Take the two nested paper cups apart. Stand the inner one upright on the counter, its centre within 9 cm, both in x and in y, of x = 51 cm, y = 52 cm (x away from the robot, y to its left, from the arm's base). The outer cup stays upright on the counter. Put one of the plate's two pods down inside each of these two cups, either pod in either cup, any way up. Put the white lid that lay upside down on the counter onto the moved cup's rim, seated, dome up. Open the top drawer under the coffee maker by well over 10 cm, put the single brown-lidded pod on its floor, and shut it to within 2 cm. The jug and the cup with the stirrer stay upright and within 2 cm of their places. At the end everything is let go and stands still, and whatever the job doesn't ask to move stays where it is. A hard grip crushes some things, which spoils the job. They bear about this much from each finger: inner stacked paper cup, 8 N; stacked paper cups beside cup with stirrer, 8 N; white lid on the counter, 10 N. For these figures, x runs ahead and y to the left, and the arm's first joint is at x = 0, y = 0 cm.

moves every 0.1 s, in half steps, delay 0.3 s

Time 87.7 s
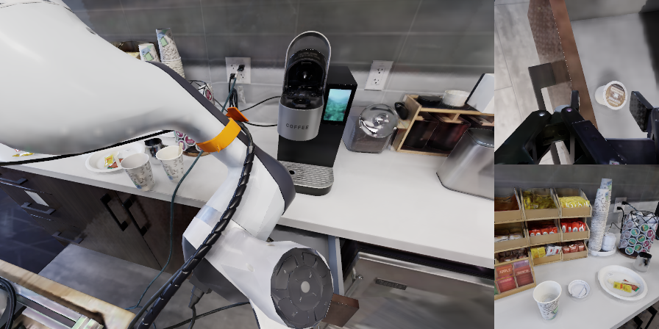C538 R497629311482585549551466579054e422491290

R452502487517550530500
R458510493517550530500
R465520497517550530500
R470532500517550530500
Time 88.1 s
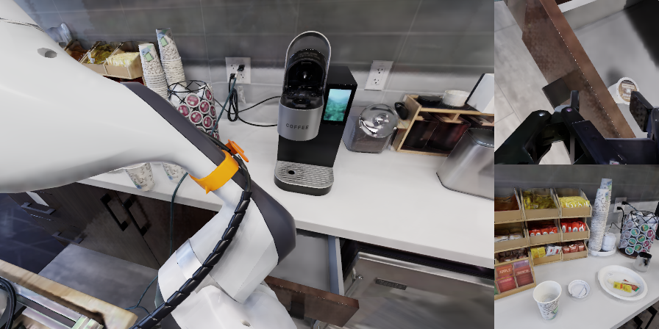C538 R492630306487578561573466560054e422490284

R476542506517550530500
R480548508519550532500
R483552511519550532500
R485552511520550530500
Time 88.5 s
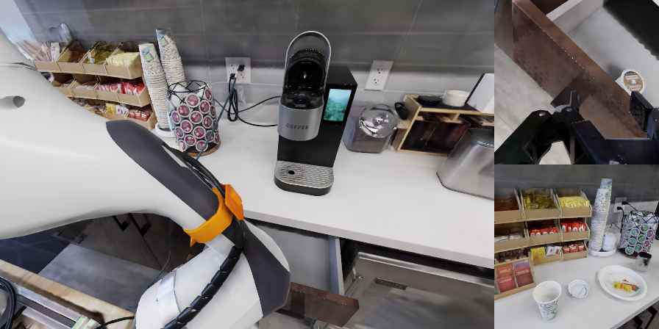C538 R490634304495572570588470537054e424492281

R489542518517542527500
R492532524513534523500
R495518532509520519500
R499508537505512514500
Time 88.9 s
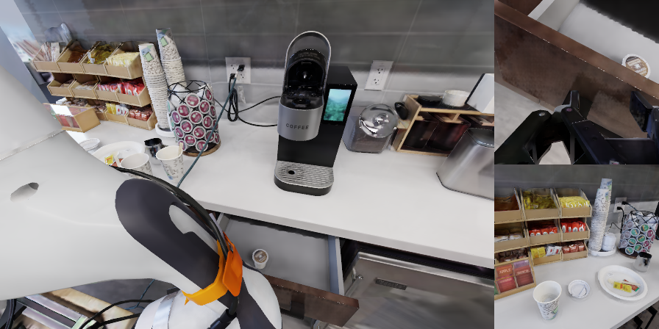C538 R490642305505565576597478512054e427497278

R503500541502506511500
R504500545501504510500
R508500558500504508500
R510502570500504508500
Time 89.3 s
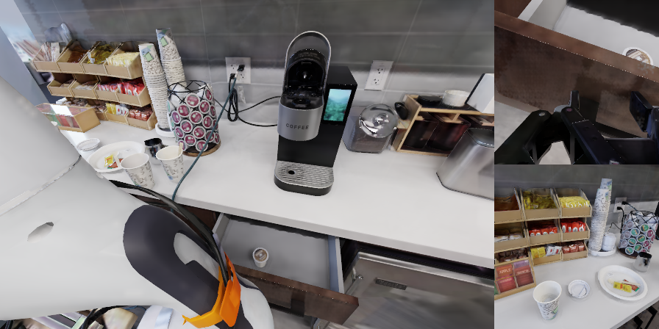C538 R490645309509561578599483501054e429501277

R514502585500502508500
R516502597498502507500
R519502605498502507500
R520502610498502507500
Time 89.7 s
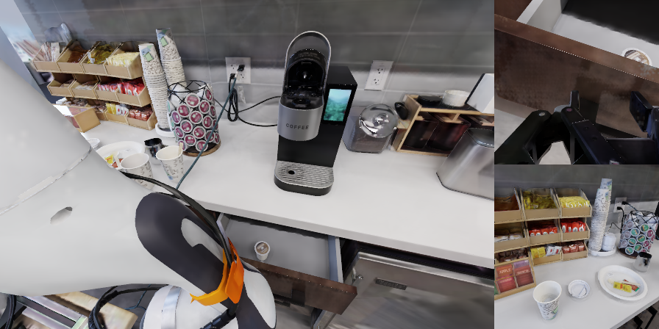C538 R492645316510561579599483500054e429501279

R518502601500502508500
R518504595498502510500
R514506585498502510500
R513508573497502508500
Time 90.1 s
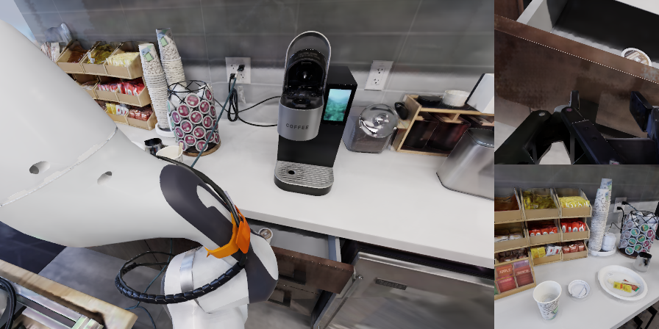C538 R495645328510561579599483500054e430502284

R507508548498502507500
R506508541498502507500
R503510535497504508500
R503510533497504508500
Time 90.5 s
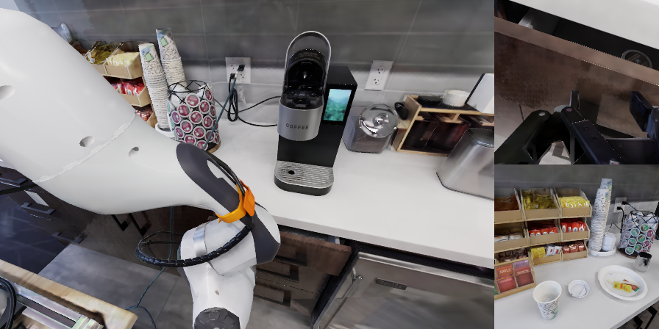C538 R498644342509560579599483501054e430504289

R503510533497504508500
R502510531497504508500
R500510530496502507500
R500510527496502507500
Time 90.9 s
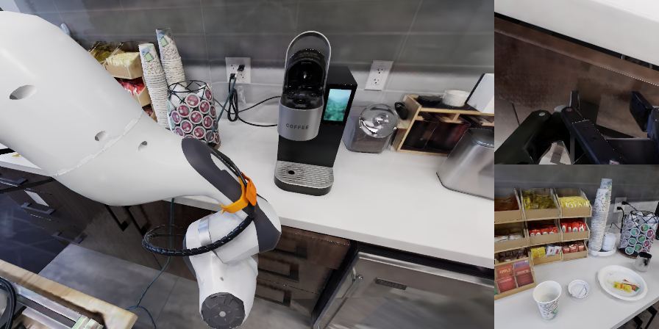C538 R499644345509560579599484501054e430505291

R500510527496502507500
R500510527497504508500
R499510523498504507500
R497510517498504507500
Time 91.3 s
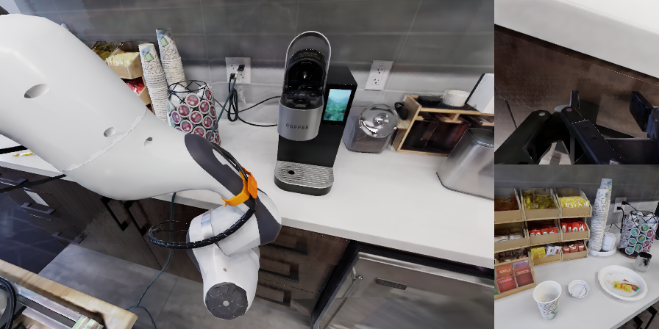C538 R500644349509560579599484501054e430505292

R497510511497504506500
R496510507496502507500
R496508507496502507500
R493508507496502507500
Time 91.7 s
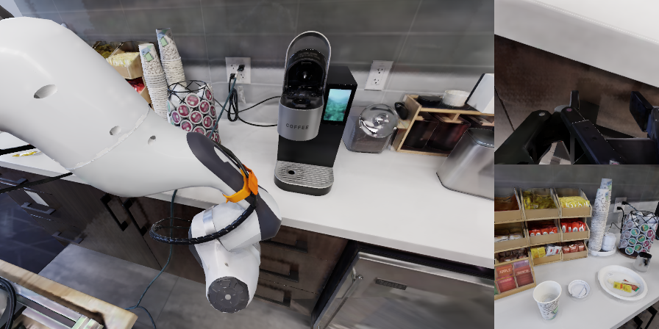C538 R501644351509560579599484500054e430506293

R493508507497502506500
R494506505
R494504503
R497502503
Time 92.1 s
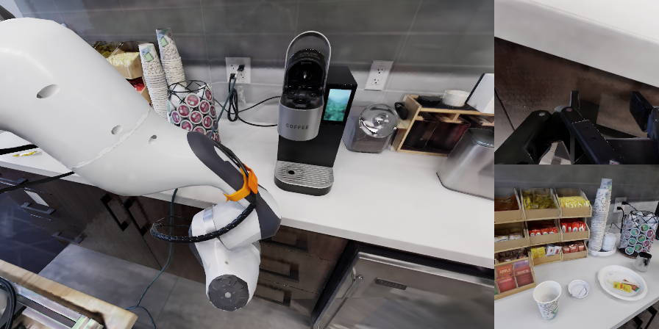C538 R501645351510561579599485499054e430506293

hold
hold
hold
hold
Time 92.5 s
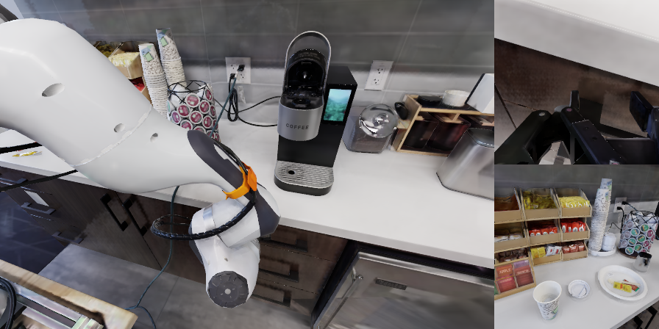C538 R500646351509562578599486499054e430506294

hold
R491486476500498500534
R483472450499496501534
R477458426499496501532
R474456428499496501523
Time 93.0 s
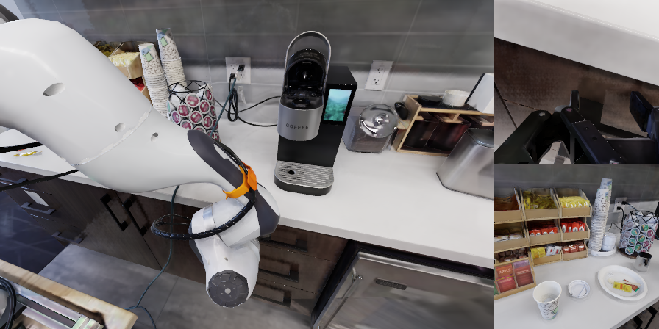C538 R500646351509562578599487499055e430506294

R456416432498494504514
R439384437497492506505
R424350451497492506500
R433374464497494503500
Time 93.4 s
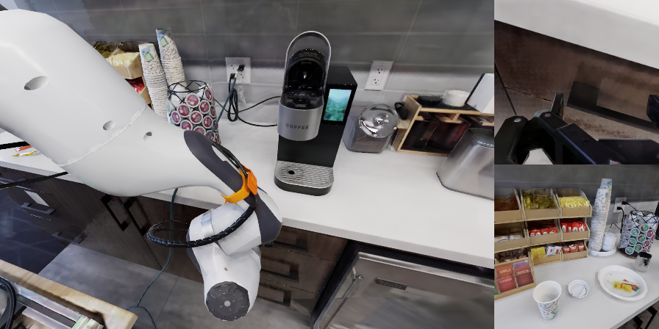C538 R500643344509563577599486500088e428502293

R425366472497494503500
R413364477496492504500
R402352480494492505500
R417384482494494505500
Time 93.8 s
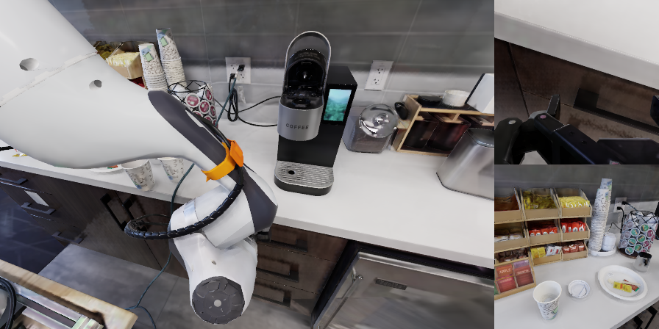C538 R496627341507564577599487502088e420489291

R406384490494494505500
R392386499494492505500
R372388515494492505500
R360386526493492504500
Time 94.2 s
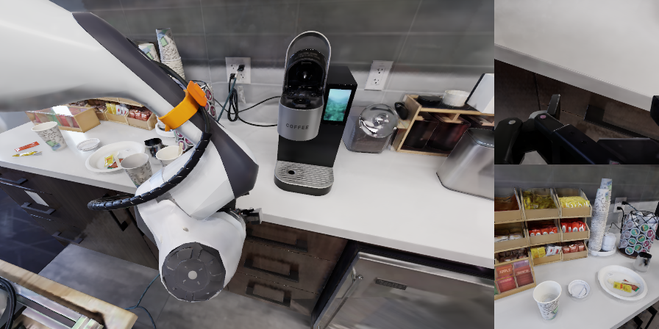C538 R489612341504565576599488504088e410478290

R386414516494494503500
R395432510493494501500
R405448507492496500500
R402454509490496501500
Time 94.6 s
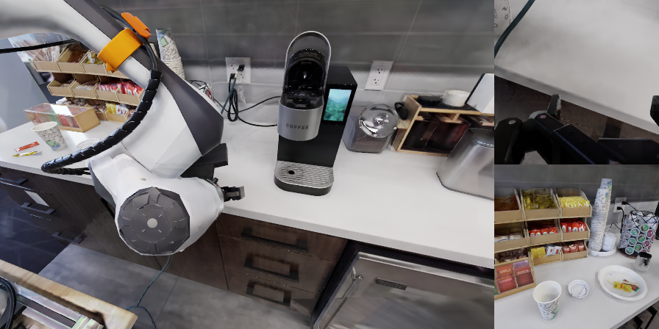C538 R475595348499566575599491508088e395467289

R419464504490496501500
R419462507490496498500
R418460508490498498500
R410458512490498498500
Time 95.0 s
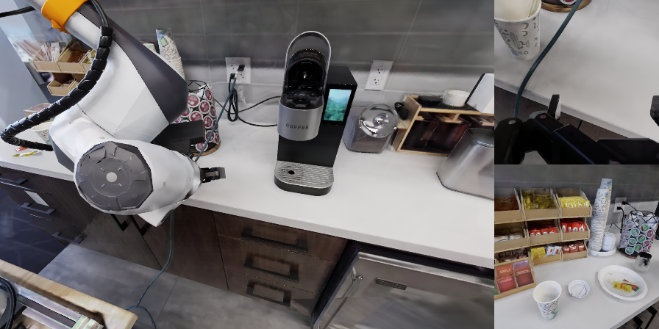C538 R465589353497566575599493510088e384462289

R423464503490498498500
R421466506492498497500
R418468506492498497500
R409470511490498498500
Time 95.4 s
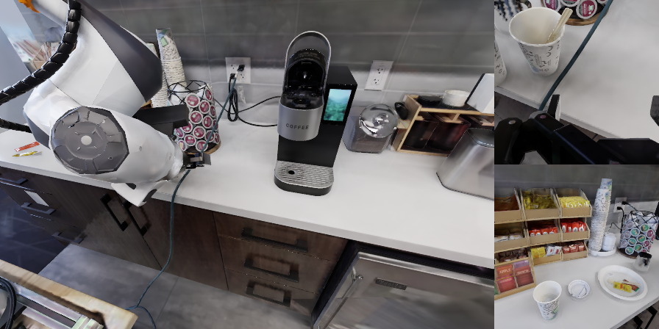C538 R456584359495567574599494512088e375459288

R426476503492500497500
R423478506493498496500
R419480507494498497500
R412480514494498497500
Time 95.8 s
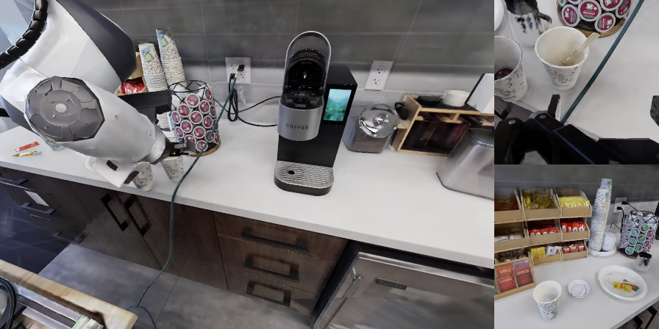C538 R444579365492569572599496515088e365457286

R429484506496500496500
R428488507495500494500
R425490507496498496500
R416492513496498496500
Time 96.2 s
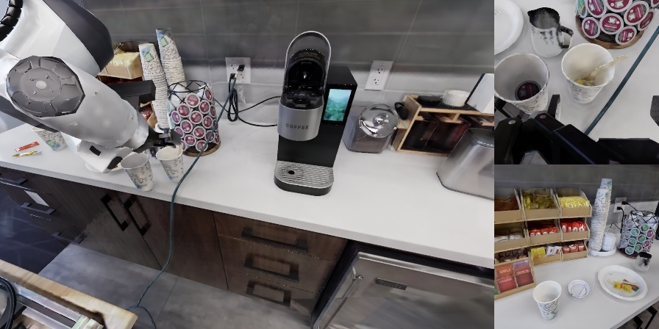C538 R435577370490569571598497518088e358457285

R433496505496500496500
R432498506495500494500
R428500507496498496500
R419502513496498496500
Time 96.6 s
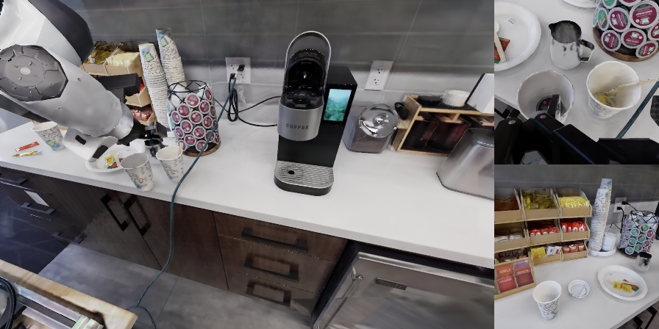C538 R424575375487570571598497521088e352457283

R438502503497500494500
R438504503496500493500
R435504506496498493500
R426506512497498494500
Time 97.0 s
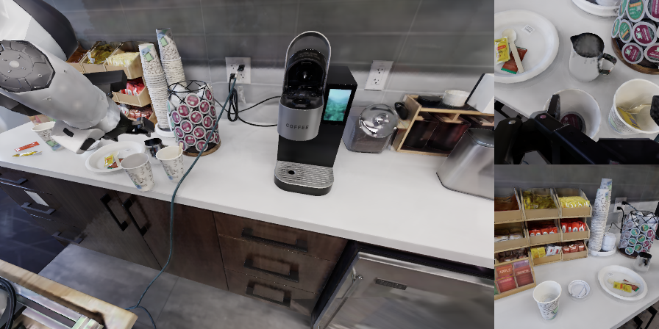C538 R411575382484570570597498524088e347457281

R443506504497498494500
R443508504496498493500
R440510506496500493500
R432512515496498496500
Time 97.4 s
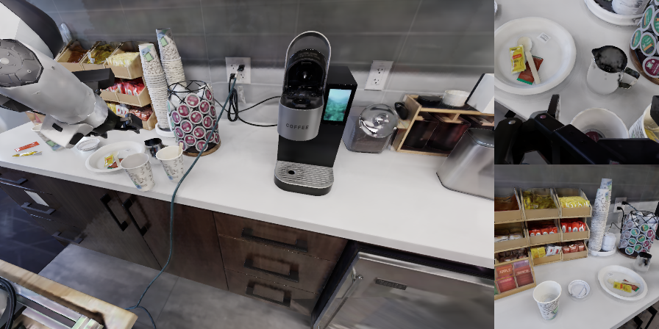C538 R402575387482570569596498526088e345457280

R446512507496500496500
R447516508496498493500
R447518514497498494500
R438522522497498494500
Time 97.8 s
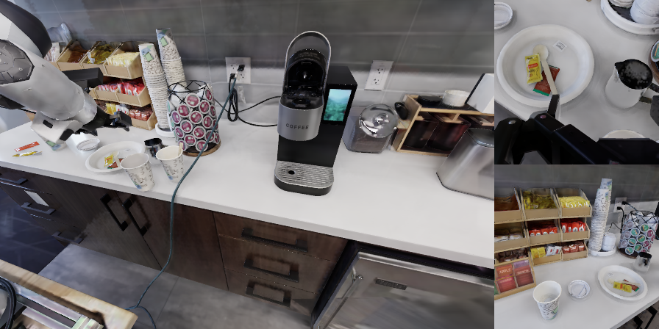C538 R390576392480570568596499529088e343458280

R458522517497498494500
R458526523496496493500
R457530530497496494500
R446534536497494494500
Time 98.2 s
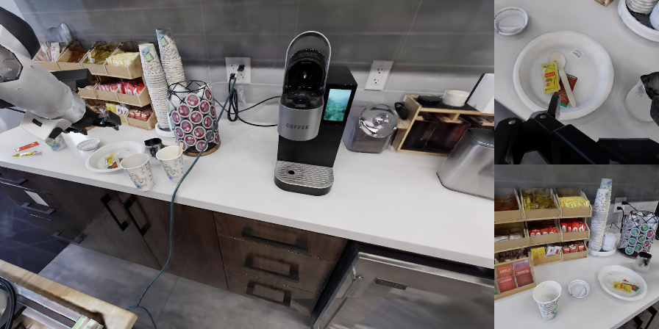C538 R378577396478571567595499531088e343458280

R461530528497496494500
R462534530496496493500
R459538533499494493500
R451542538499494493500
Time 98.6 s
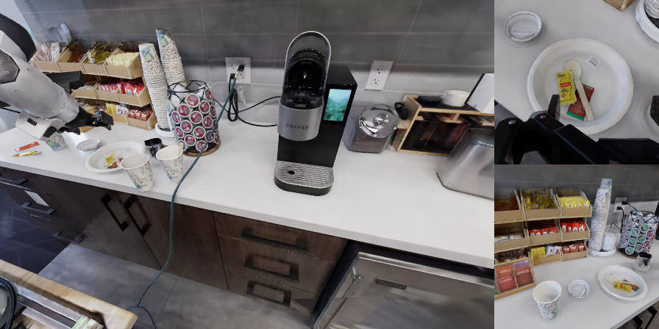C538 R368580401476571566594501534088e345458284

R465538530499494493500
R465542533497494491500
R462544535497494491500
R452548542499494493500
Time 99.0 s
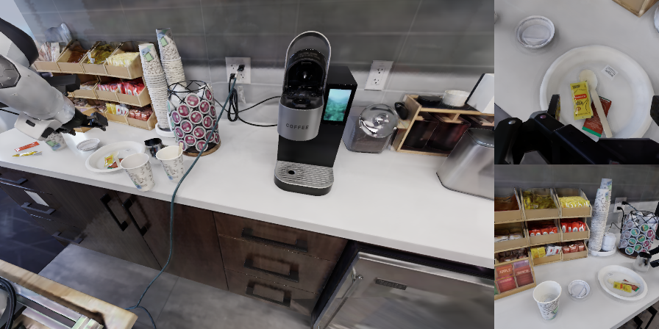C538 R358584407474571565593501536088e349458291

R465542533497494494500
R463546534496494493500
R461548537496494493500
R449550542496492493500
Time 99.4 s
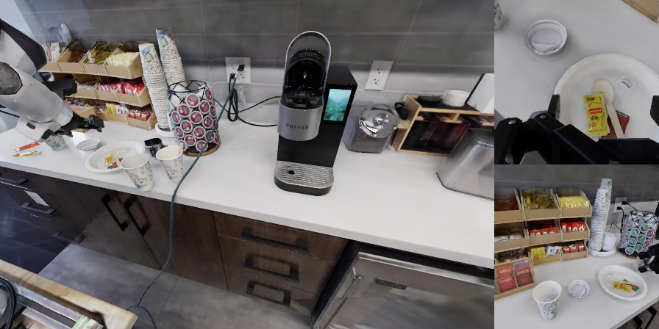C538 R349588412472571565592501539088e355460300

R463542534496492493500
R465546536496492493500
R465546538496494493500
R455550542497494491500
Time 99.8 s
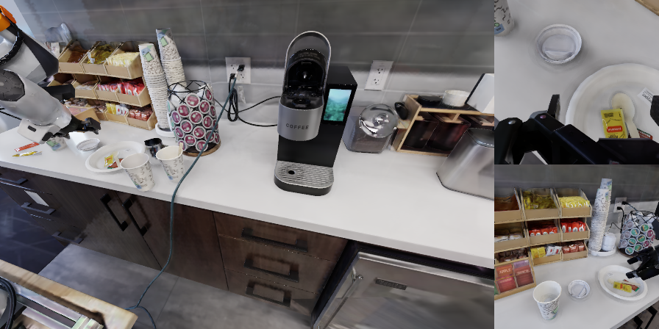C538 R340593418470571563591502541088e361463311

R468542533497494491500
R466546534497492491500
R468550536497492491500
R462554541497492491500
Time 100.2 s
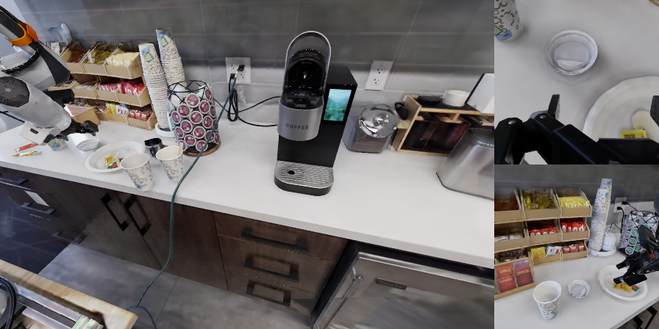C538 R332598423468571563590503543088e364468320

R473546530495492491500
R476554530495494491500
R485556531497496491500e470542550
R488558531497498491500e463540545
